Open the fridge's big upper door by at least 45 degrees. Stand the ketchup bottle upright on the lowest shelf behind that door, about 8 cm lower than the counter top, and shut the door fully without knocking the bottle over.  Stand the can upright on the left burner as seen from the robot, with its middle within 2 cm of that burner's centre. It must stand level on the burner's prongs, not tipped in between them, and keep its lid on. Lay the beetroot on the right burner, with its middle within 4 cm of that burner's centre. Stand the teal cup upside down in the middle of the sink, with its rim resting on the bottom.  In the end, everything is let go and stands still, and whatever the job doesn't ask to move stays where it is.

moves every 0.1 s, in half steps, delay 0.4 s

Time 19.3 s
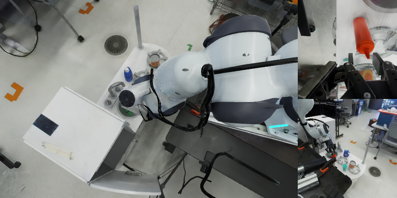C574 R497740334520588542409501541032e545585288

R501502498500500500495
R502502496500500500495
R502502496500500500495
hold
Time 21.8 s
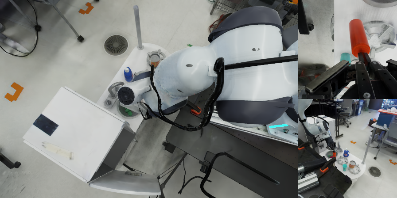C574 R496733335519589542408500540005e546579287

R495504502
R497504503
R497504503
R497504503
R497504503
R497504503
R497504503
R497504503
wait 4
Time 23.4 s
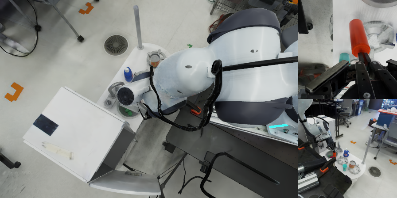C574 R495733335519588543408500540005e546579287

R554380430487458490496
R566374417483454488496
R575376412483452488495
R568394407484458491496
R561412404485462494495
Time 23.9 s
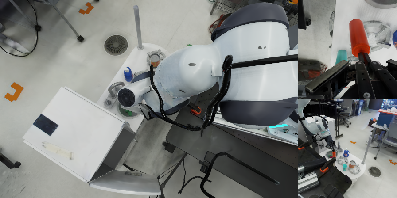C574 R495727333516588544405503530005e547574286

R545438400487470499496
R532458396488478502496
R522474394492482503495
R513484394493486506496
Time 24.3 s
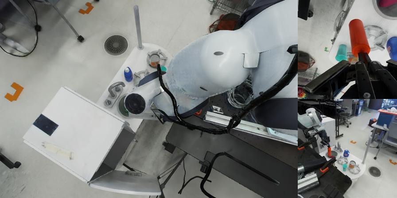C574 R500713322511589543401509507005e552558281

R507488392493488506496
R505490393494490508496
R502496399492492508496
R500504404493494506496
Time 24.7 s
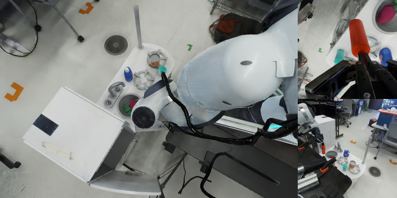C574 R502708308507591542401510494005e556550275

R495522415490496502495
R487538425488498502496
R477560436487500499496
R472578442486500496496
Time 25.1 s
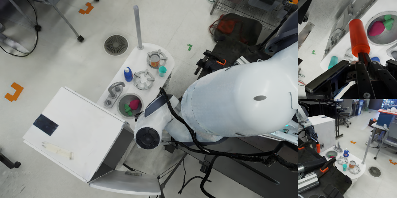C574 R501708293502591541401508487005e558550268

R469590445485500494496
R468594447484500491496
R466594448484500491496
R465592446484498491496
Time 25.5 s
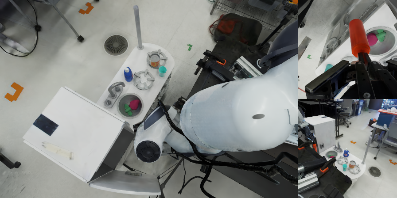C574 R499712283500592538402507483005e557554265

R463590445486498492496
R460590446486498492496
R453588452489500495496
R448586458491504501496
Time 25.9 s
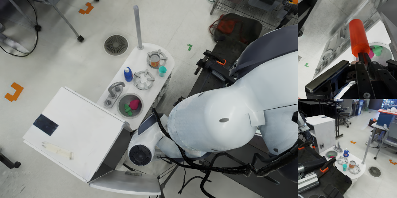C574 R494725276502594533402509482005e552565266

R439584469495506507496
R434584476497508512496
R429582483500510515496
R425580487504512517496
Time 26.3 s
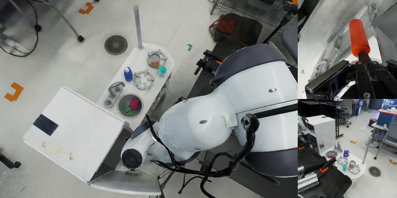C574 R489736270504595530403510480005e548578267

R423574491507506518496
R427566493510500517496
R446550490508500512496
R450538494511492509496
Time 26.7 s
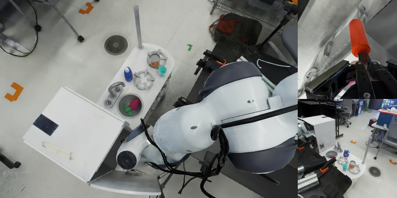C574 R480747268500596529402505482005e548592267

R453528497512488507496
R454522502515484506496
R466516498511486505496
R470514500509484504496
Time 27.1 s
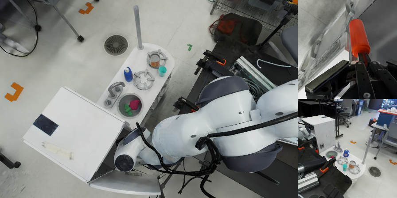C574 R472755269494594534402500481005e549605265

R473514502510484502496
R474512504510484502496
R477512503508484501496
R480514500508484501496
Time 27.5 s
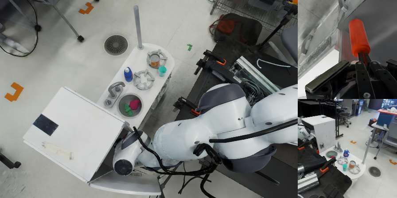C574 R467758269489591539403499476005e552613264

R482514501506486501496
R486514498504490500496
R488512497502494501496
R491508496
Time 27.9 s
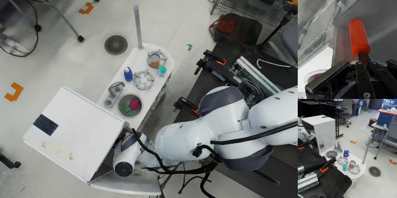C574 R464759270486590542405500469005e553618264

R493506497
R494502498
R496502498
R496502498
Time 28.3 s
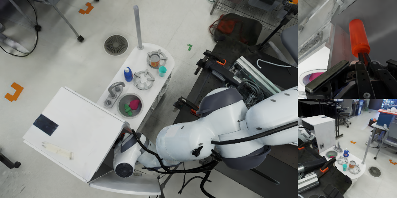C574 R463761271484589544406500466005e555622265

hold
hold
hold
hold
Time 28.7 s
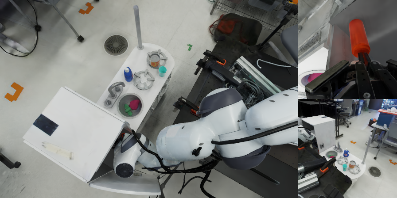C574 R462761271484588544406500465005e555623265

R504502500
R504504500
R504502500
hold
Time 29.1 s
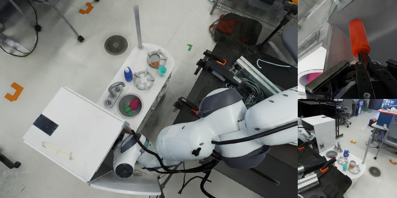C574 R461761270483588544407500464005e555623265

hold
hold
R498496499
R498496499
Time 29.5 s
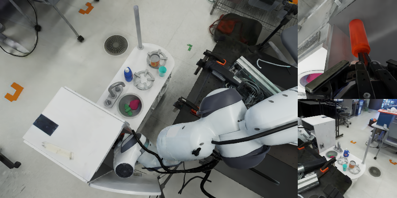C574 R462761270484589544407500464005e555623265

R498496499500500500526
R498496499500500500526
R498496499500500500524
R498498499500500500515
R498498499500500500505
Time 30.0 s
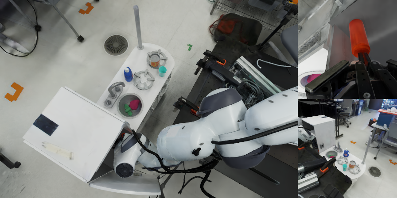C574 R462762271484589544406500465005e555624265

hold
hold
hold
hold
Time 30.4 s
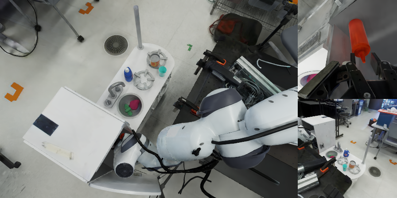C574 R462761270484589543406500465031e555623265

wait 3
R503482497
R505466493
R517454490494502498500
R532448487490504493500
R555450484481508489500
R576452480473512486500
R593452470466514483500
R604450466464516482500
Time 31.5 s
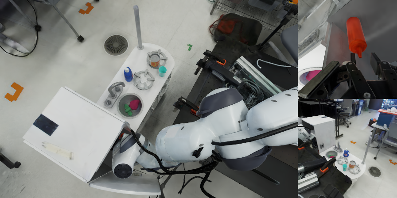C574 R461758270484589543406500465030e554619264

R605440458464516482510
R605434454467514486510
R600420449466510488508
R596410450467508490500
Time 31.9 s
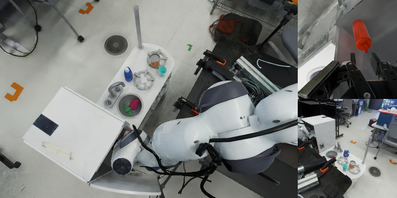C574 R467752268490593535405501470030e550606265

R583390455465498491500
R572372459461492494500
R559350464458482497500
R550334469457476499500
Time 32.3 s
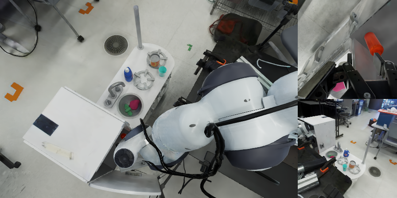C574 R477745263497598521403503477040e547591269

R548324470456472501500
R545322471457472503500
R546324470456470505500
R546328470459470504500
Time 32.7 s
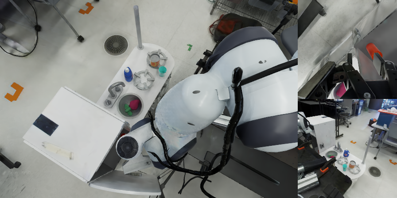C574 R483730258500600504404501472040e548574279

R547332472459468504500
R543334475462468503500
R539336475462470503500
R534340476463470504500
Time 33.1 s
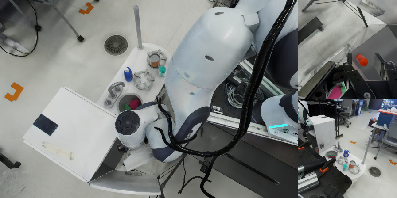C574 R485706254499598482409492460040e554556298

R528358466467474501500
R522376459471478496500
R511406444480484487500
R499428432486488481500
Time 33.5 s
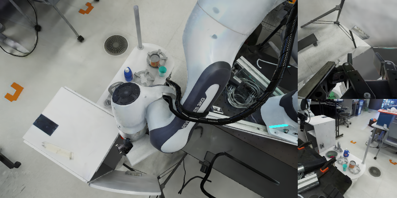C574 R488682250503592461416481449040e565546315

R482446420492492477500
R469456410494494473500
R462462405496498470500
R460470406497500466500
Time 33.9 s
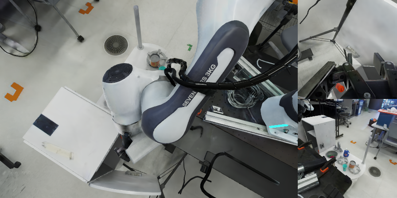C574 R492664244512585448421476443040e571543322

R457476412498502464500
R454478415500504465500
R453480417502504466500
R454482419503504467500
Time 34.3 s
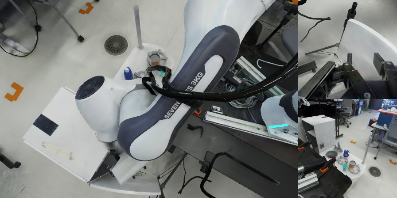C574 R491656231526581447423484438040e566545317

R457496427511504470500
R458510436517506475500
R462532451531506483500
R468550462543508490500
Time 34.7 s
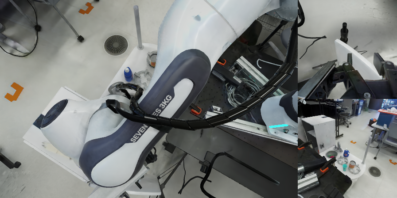C574 R488651218540574446423495436040e558553307

R471560477549506497500
R473558486549506502500
R474552495545506502500
R474538504535506504500
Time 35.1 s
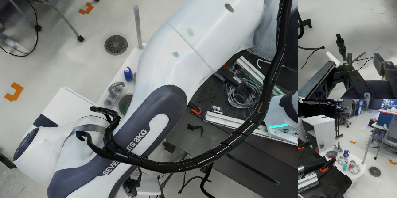C574 R486651208549572452424508435040e551561296

R475532507531508504500
R476530509527508503500
R478530510527508503500
R480532507527506503500
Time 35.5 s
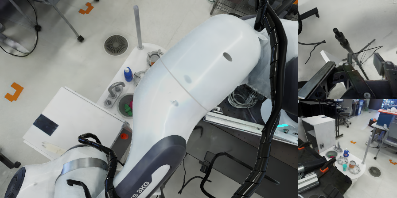C574 R485658204550580467425520437040e549565284

R481530505524506504500
R481528503524506504500
R481526505524508504500
R480522507520508504500
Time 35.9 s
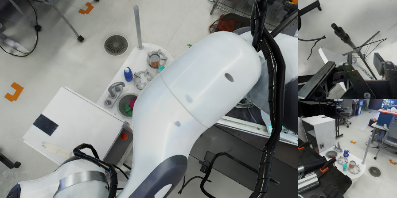C574 R484661204550583474425525438040e549567279

R479518508517508505500
R480514511514508504500
R482512512514508504500
R482512512512508503500
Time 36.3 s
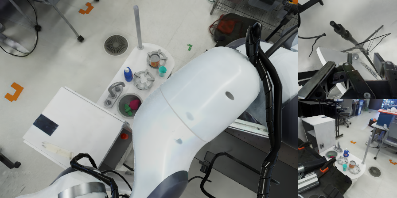C574 R484663203550585480426529440040e549569275

R483512510512508503500
R486510507510506502500
R492508503506504502500
R496504500
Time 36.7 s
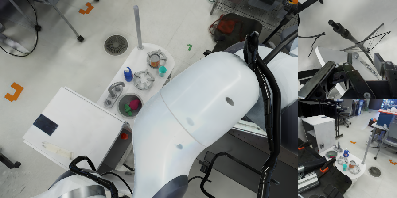C574 R484664203549585481425530441040e549570273

hold
hold
hold
hold
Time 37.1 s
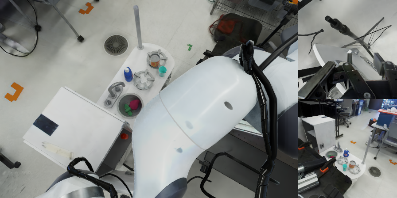C574 R482666204548586484423532444040e548571272

R503500519500496500500
R505500539500492500500
R509498560500482500500
R513496575498472499500
R518494584498460499500
R520492589497452501500
R518490595497446501500
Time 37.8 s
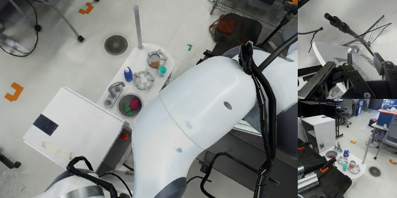C574 R481666206547587485423532445040e548571273

R515488596498444499500
R508488597498442499500
R503488595500442500500
R493490593500442500500
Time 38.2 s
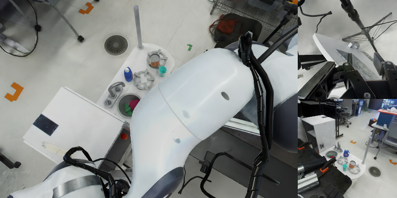C574 R481667216548587492433531433040e548571275

R487490590498442499500
R481490585498444499500
R476488577498448499500
R479488559499458497500
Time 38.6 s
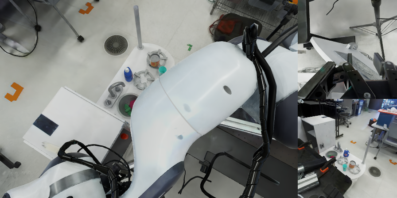C574 R480667228548588505452531418040e548570276

R479488548499464497500
R481490540499468497500
R481492533499470497500
R484496528499474497500
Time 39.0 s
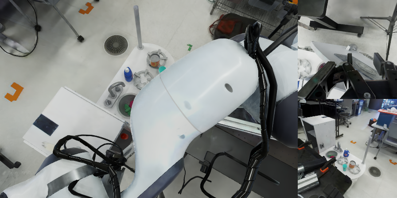C574 R477667239545588516473530409040e548570276

R488498519497480497500
R489500515497482497500
R488500517497482497500
R486502518496482498500
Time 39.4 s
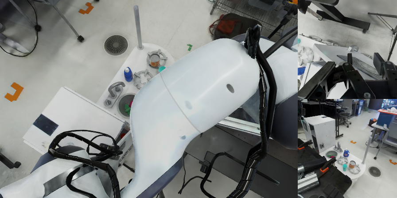C574 R474666244542588522485531406040e548570276

R488502517498484499500
R490502513499486497500
R491502511497486497500
R492504508497488497500
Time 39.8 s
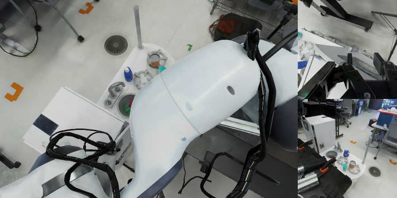C574 R472665246541588525491531405040e548570275

R495504507497490497500
R495504507498492499500
R495504507498492499500
R495504507498492499500
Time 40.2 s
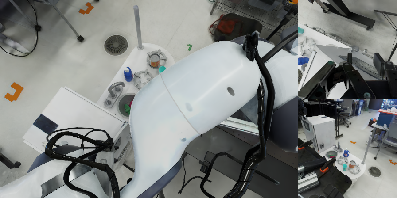C574 R471665248540588526494531405040e548571275

R495504507498492499500
R493504506498494499500
R493504506
R493504506
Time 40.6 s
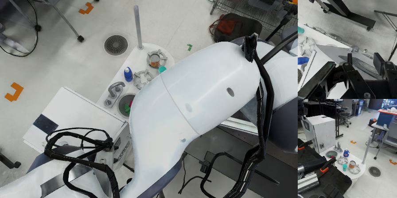C574 R471665248540588526495531405040e548571275

R493504506
R493504506
R517496516
R543490527
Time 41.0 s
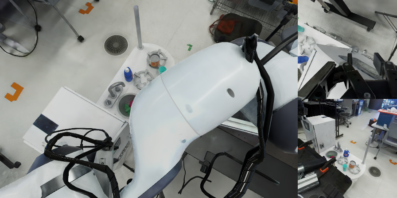C574 R471665248540588527498530405040e548571275

R559480545496500505500
R575468558494502508500
R580454572491504511500
R585448580489506515500
R590446584488506517500
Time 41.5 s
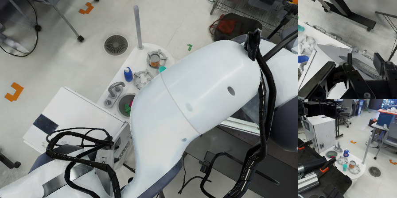C574 R472666249540588527499530405040e549568277

R596446580487506516500
R602448572485504515500
R602450568485504515500
R602452566485504515500
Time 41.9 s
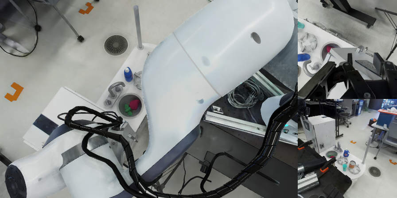C574 R475662259533592523497525403040e554554288

R601454565487504516500
R599454564486504518500
R596456565486504518500
R596456565487506516500
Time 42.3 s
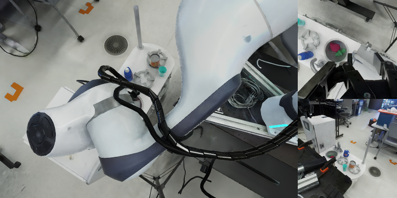C574 R481656272525596515494517402040e565538299

R595458567487506516500
R593460566487506516500
R592462565488506517500
R589464567488506517500
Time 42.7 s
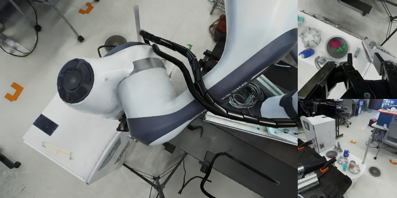C574 R487649283515599507492508401040e579526303

R589466567490506518500
R586474568492506518500
R584482569492506518500
R580502567494506519507
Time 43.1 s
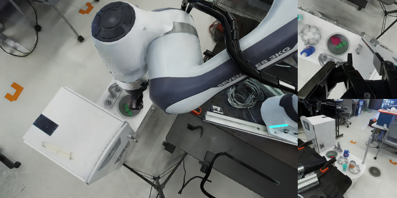C574 R493643295506600497491498400040e593517301

R575518569496506520507
R570540569498506521512
R567556568498504521507
R563568566499504522513
